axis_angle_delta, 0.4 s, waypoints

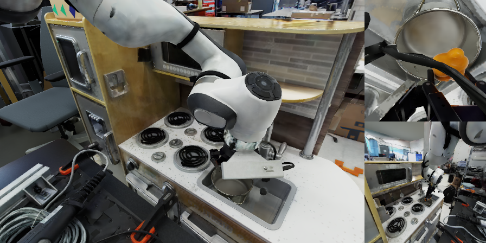R 625 -100 39, 24 26 -94, -69 73 2, 38. Camera 197 -310 509, 62 57 -54, 66 -75 -5

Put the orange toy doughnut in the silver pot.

position: 1.0 -0.4 -7.0; rotation: -0.96 -0.29 -0.02 1.1; gripper: 0.0
